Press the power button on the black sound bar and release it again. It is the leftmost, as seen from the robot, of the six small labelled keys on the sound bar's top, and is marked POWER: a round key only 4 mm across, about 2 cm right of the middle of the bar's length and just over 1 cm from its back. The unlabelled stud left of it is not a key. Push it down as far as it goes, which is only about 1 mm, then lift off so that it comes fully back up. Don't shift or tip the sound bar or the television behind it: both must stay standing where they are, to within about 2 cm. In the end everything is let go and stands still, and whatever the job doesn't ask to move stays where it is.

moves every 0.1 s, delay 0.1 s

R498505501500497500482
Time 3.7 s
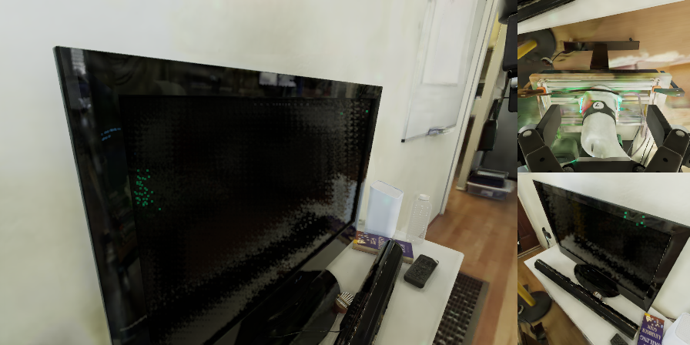C517 R588507330509599487581500558089e648443240

R497509502501495500482
R492522506502488501468
R487533510504482502478
R483547513505475502464
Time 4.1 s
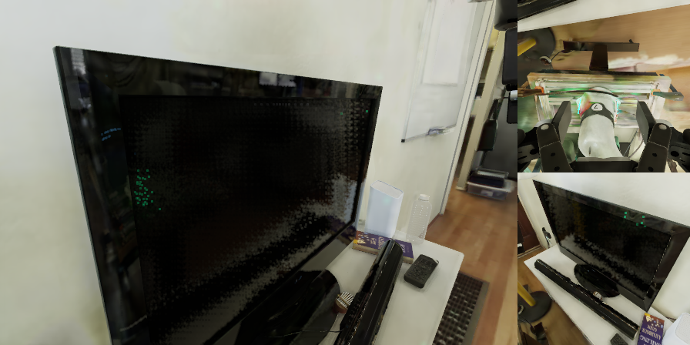C517 R587510331509599488578501562067e648443241

R481557516506469502471
R478568518507464503464
R476574520507460503474
R474581521507456503466
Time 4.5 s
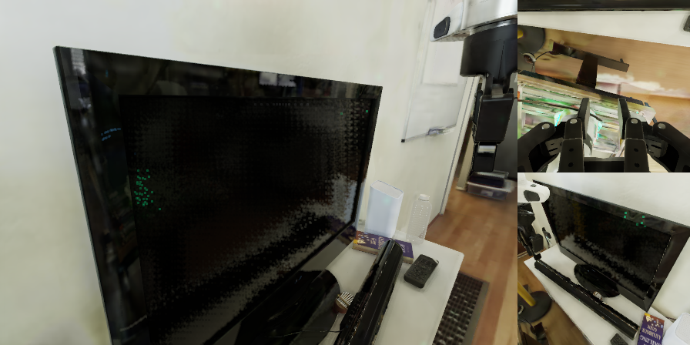C517 R580527335508600496556499583028e649441246

R471585522508453504477
R469589522508451504486
R468591523508450504500
R468591523507450503500
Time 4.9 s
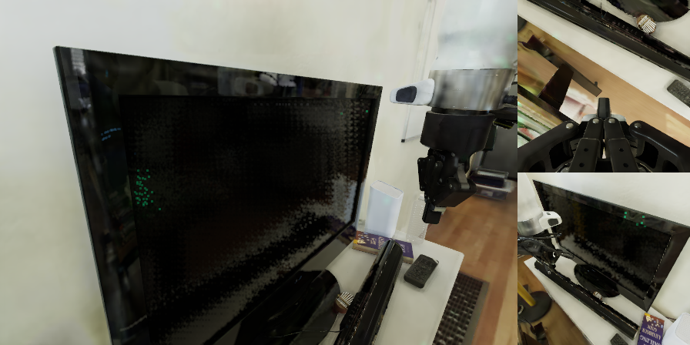C517 R571552341502600508513492599000e643436258

R467591524507450502500
R468590524507452502500
R468589525507454502500
R471584525507457501500
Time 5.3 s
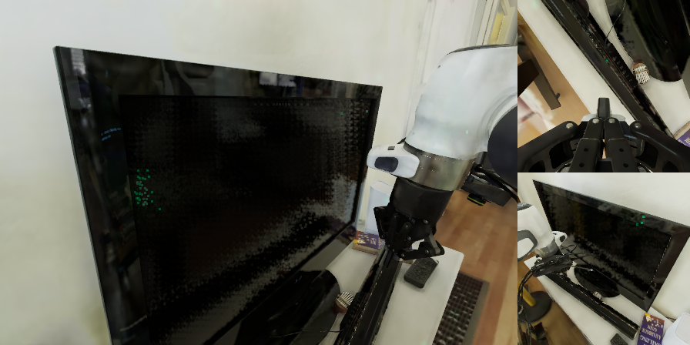C517 R562577346491599514465484592000e625433280

R471579526507460501500e416540591
R472570525506466501500
R475562523505471502500
R479546520504478502500
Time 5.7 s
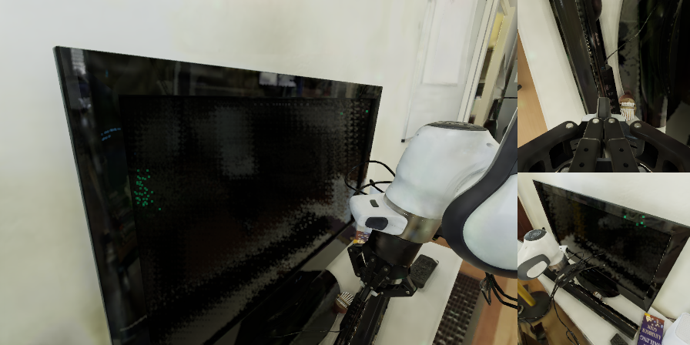C517 R555598350484598515433478571000e602441302

R483533517503483502500
R486518513502489502500
R489507510502494502500
R492500508502496502500
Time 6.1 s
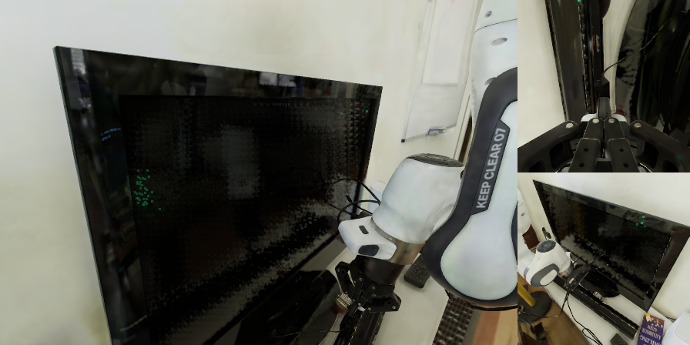C517 R552609353482597514423477560000e594450314

R494497506502497502500
R495497505501498502500
R496497504
R497498504
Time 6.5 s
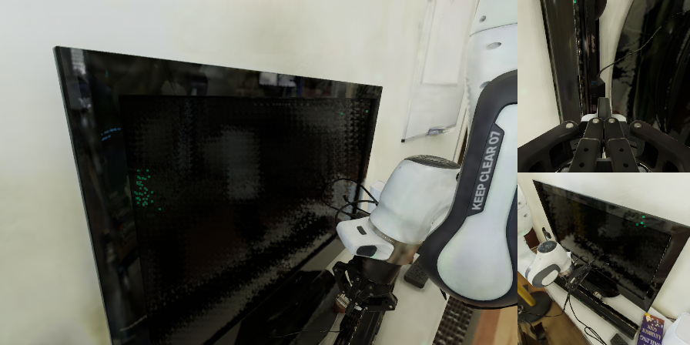C517 R551609354480597515422475558000e593450315

R499499503
hold
hold
hold
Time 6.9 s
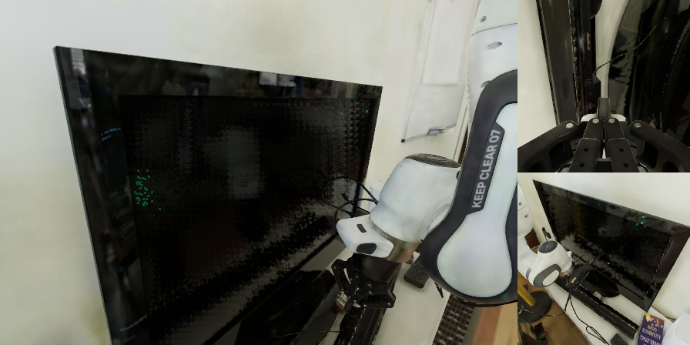C517 R550608355479597515422474557000e594450316

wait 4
R502503503
R504505506
R505507508
R505509508
R504509506
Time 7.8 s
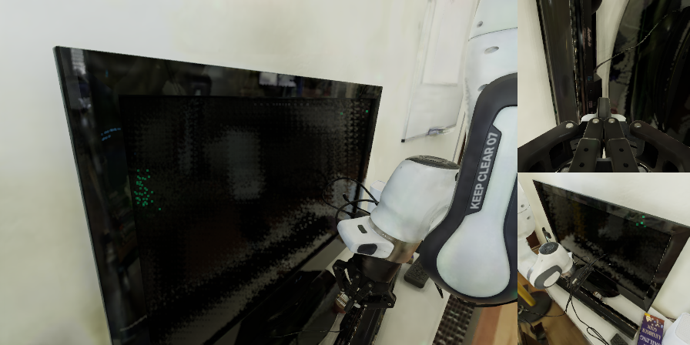C517 R551610356479597515422475557000e594451317

R502508504
R501507503
R500506502
R500505502
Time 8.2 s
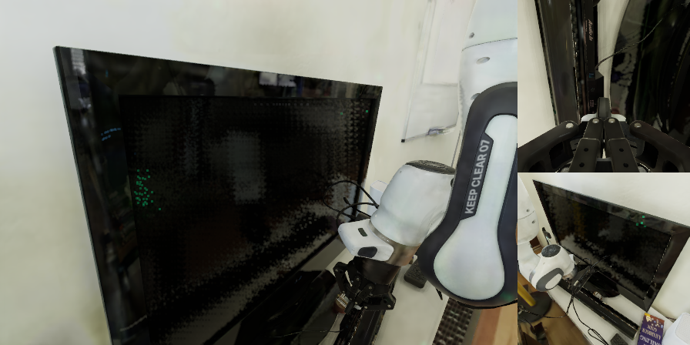C517 R552612357479597515422475558000e594453319

R500505501
R501505501
R501505502
R501505502
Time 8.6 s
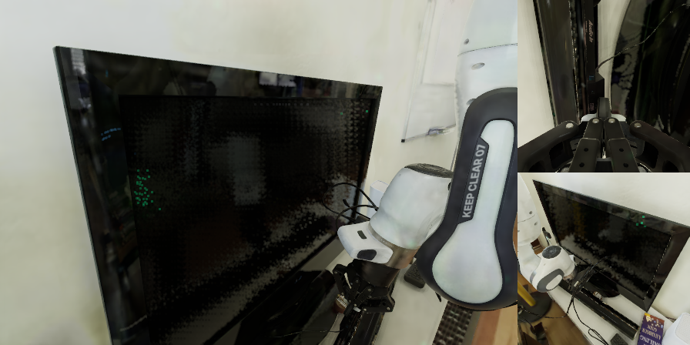C517 R552613357479597515422474557000e593455320

R502505501
R502504501
R503503501
R503503501
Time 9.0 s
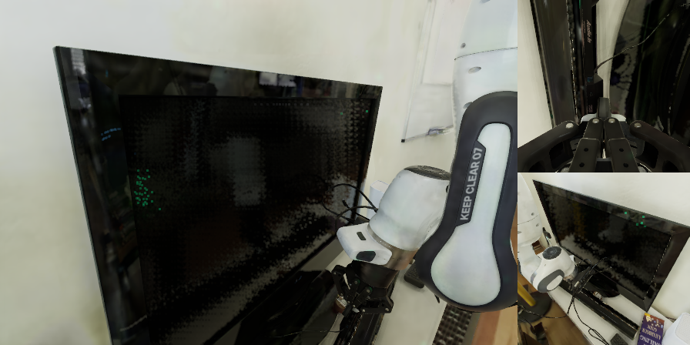C517 R551614357478596515422474557000e592455321

R503503500
R503503500
R503503500
R503503500
R503502499
R503502499
R503499498
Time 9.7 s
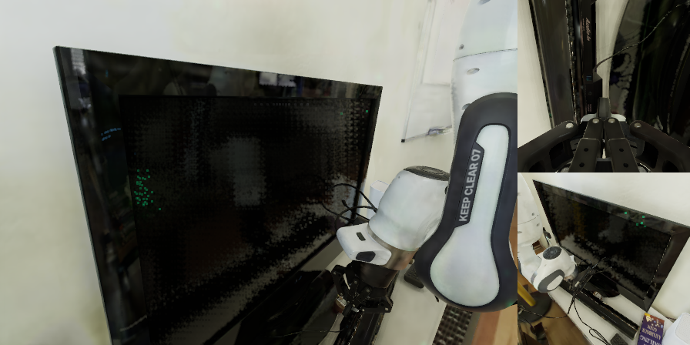C517 R551614358479596515422474557000e592455321

R503495498
R504487498
R504479498
R505470497
R505461497
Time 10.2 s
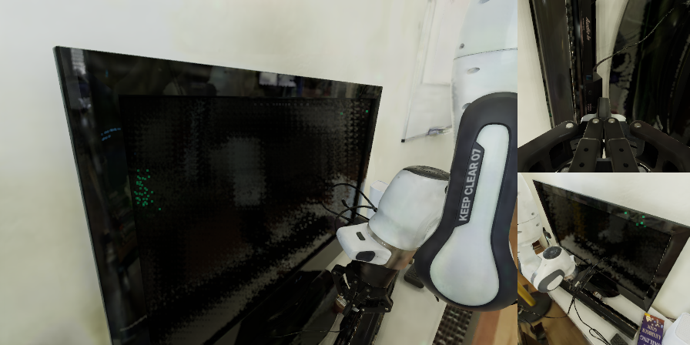C517 R552614358479597515422474557000e593455320

R504455495500500500540
R504453493500500500540
R505459492500501500540
R505465492499501499540
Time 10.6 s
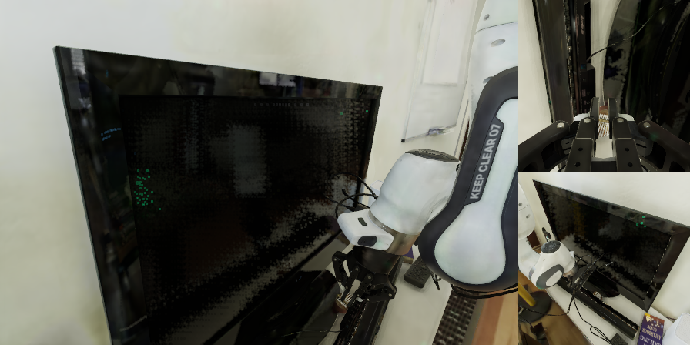C517 R552605359479596516421474556022e598449316

R505474492499502499540
R504480493499502499540
R504485493500502500540
R503487493500502500538
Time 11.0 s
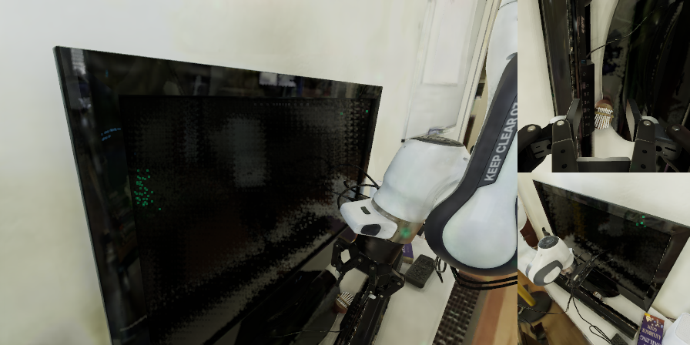C517 R552601358479597515421474556061e602446313

R502488494500502500528
R501487495500502500518
R501488496500501500508
R501490497
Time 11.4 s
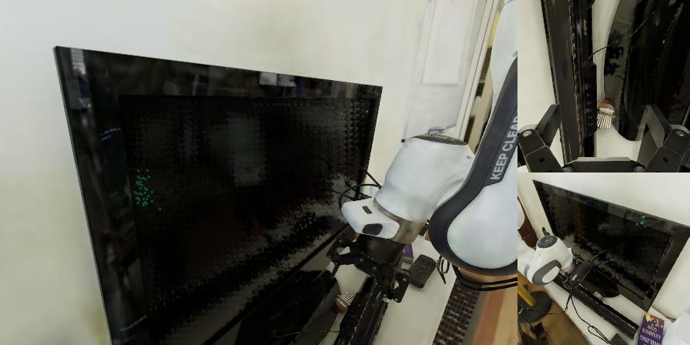C517 R552600357479597515422474557089e603444311

R502493499
R502497500
hold
R499503500
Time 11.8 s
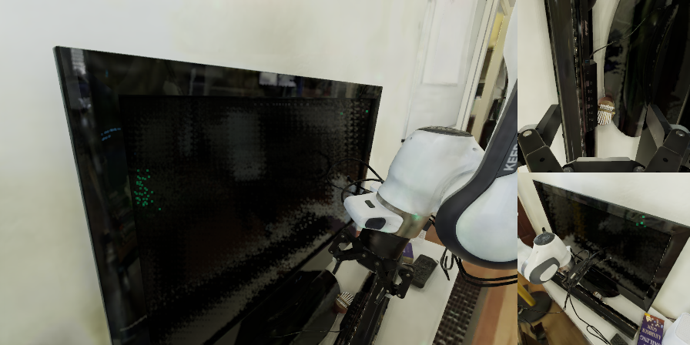C517 R553598357479597515422474557089e605443309

R498503501
R498503501
R498503501
R498503501
R498503501
R498503501
R498503501
R498502502
R498502502
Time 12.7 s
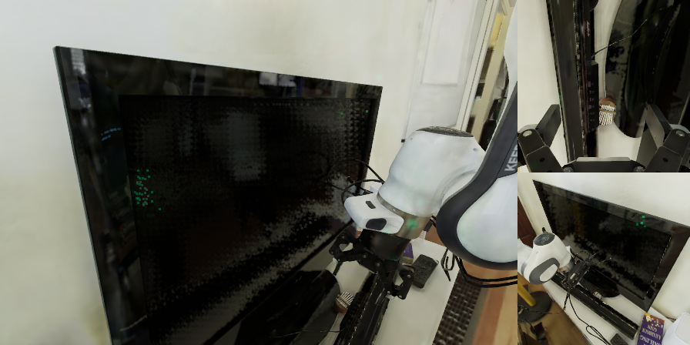C517 R553598356480597515422475557089e605443309

R498501503
R498500502
hold
hold
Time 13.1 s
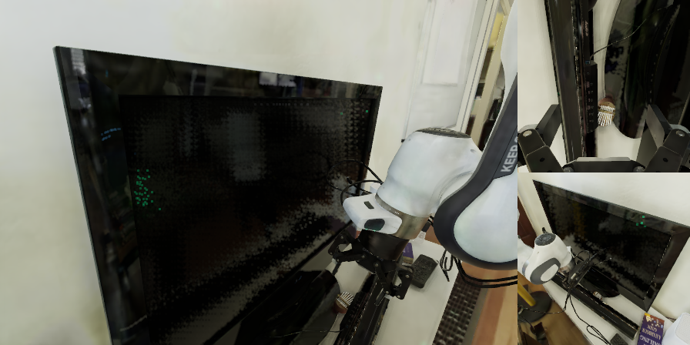C517 R553598357480597515422475557089e604443310

hold
hold
hold
hold
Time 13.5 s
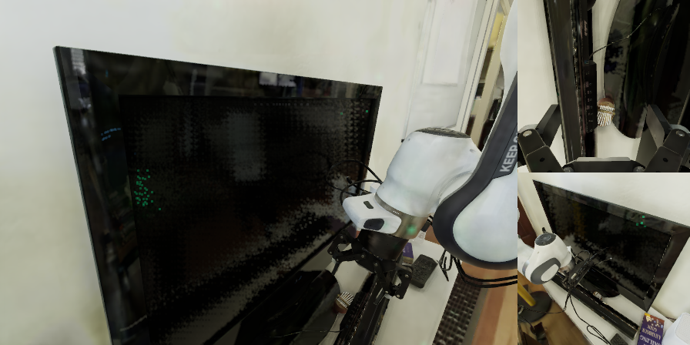C517 R553598357480597515422475557089e604443310

hold
hold
hold
hold
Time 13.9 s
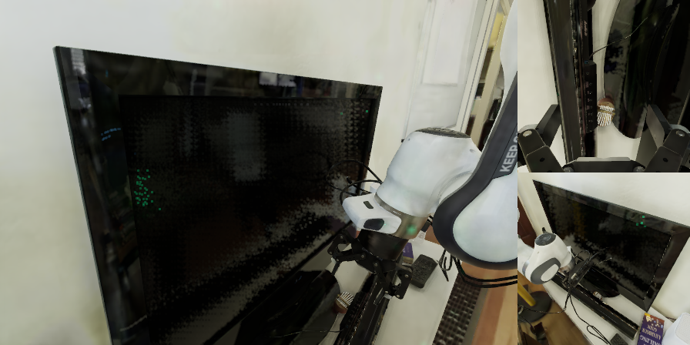C517 R553598357480597515422475557089e604443310

hold
hold
hold
hold
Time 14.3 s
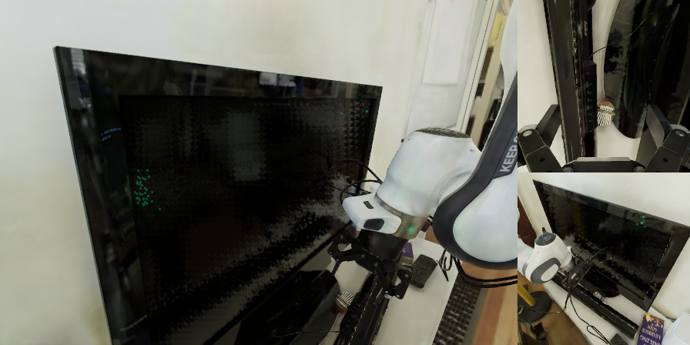C517 R553598357480597515422475557089e604443310

done
